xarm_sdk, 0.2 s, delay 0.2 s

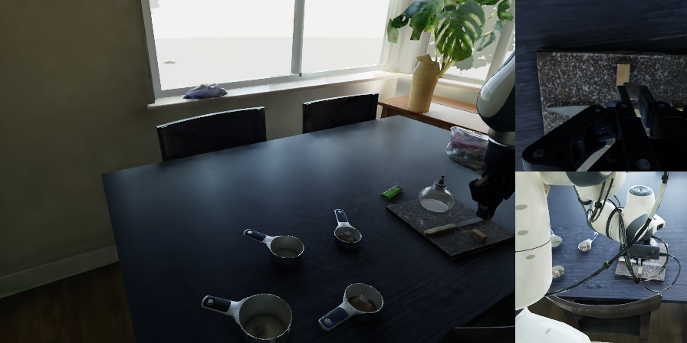R 468 -205 87, 0 0 -100, 13 99 0, 14. Camera 186 513 483, 79 -42 -45, -47 -88 0
arm.set_servo_cartesian([468.1, -204.8, 87.3, -180.0, 0.0, 172.6])
arm.set_gripper_position(135)

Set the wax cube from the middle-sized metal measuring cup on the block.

arm.set_servo_cartesian([472.2, -206.5, 52.9, -180.0, 0.1, 173.6])
arm.set_gripper_position(0)
